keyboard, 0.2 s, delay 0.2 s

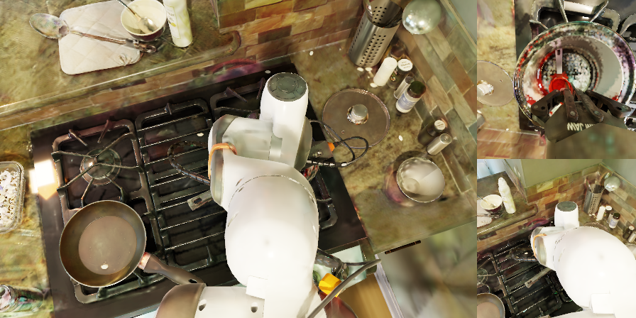R 91 947 370, 0 100 1, -90 1 -43, 7. Camera 1041, 0 93 36, 100 0 0

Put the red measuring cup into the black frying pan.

> a1 r31 w2 x7
